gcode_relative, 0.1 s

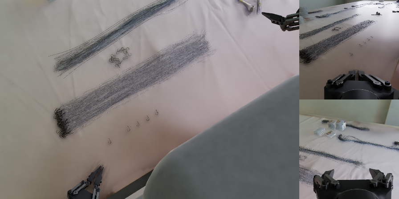R 299 -454 226, 76 29 -58, 37 -93 1, 89. L 178 143 7, 48 -74 -47, -84 -54 0, 9. Camera 116 17 1091, 15 -9 -98, -52 -85 0

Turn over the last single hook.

T2 G91 G1 X0.0 Y0.0 Z0.0 A0.0 B0.0 C0.0 S6.2
